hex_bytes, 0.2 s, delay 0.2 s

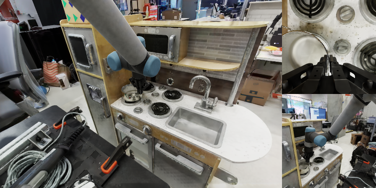R -28 423 683, -1 99 14, 86 8 -51, 6. Camera 571, -3 54 84, 100 5 0

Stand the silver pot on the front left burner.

800800800800800800769
